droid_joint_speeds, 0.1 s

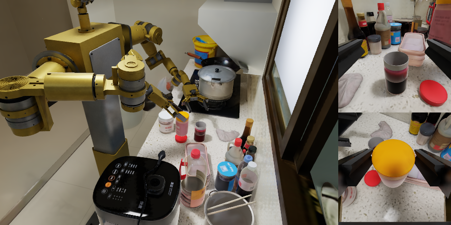R joints -4 101 4 -95 42 93 84, 379 58 238, 60 37 -70, 53 -85 1, 64. L joints 98 53 -62 -93 30 -19 -54, 429 224 170, 53 -83 -17, -85 -53 -1, 89. Camera 626 -814 873, -28 78 -56, 94 34 0

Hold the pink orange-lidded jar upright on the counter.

[0.00, 0.00, 0.00, 0.00, 0.00, -0.01, 0.00, 0.74, -0.02, 0.03, 0.01, -0.01, 0.00, -0.02, 0.02, 0.00]
